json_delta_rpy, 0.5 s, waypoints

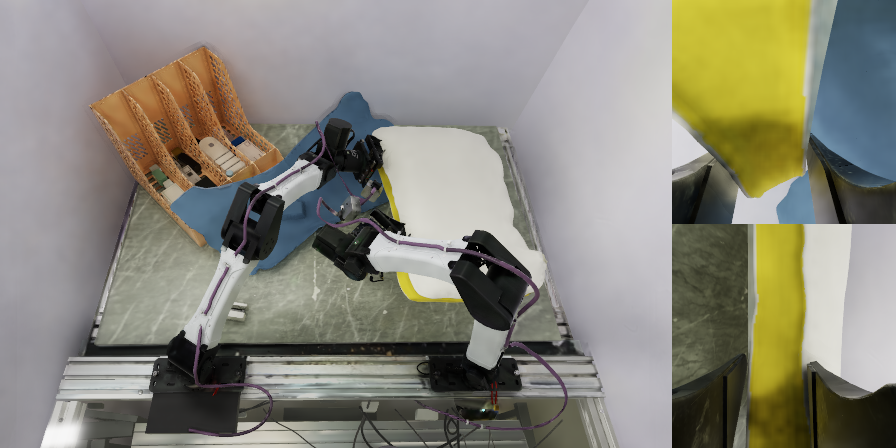R 298 -146 139, 80 -49 -35, 11 -45 89, 46. L 558 -121 121, 26 -90 -35, -9 34 -94, 50. Camera -182 40 963, 52 -3 -85, -1 -100 4

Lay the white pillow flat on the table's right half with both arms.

{"right": {"position": {"x": -9.8, "y": -25.3, "z": -37.2}, "rotation": {"roll": -11.1, "pitch": 0.7, "yaw": -2.8}, "grip": 0.16}, "left": {"position": {"x": -0.8, "y": -18.6, "z": -37.1}, "rotation": {"roll": -1.1, "pitch": 0.2, "yaw": 0.4}, "grip": 0.09}}
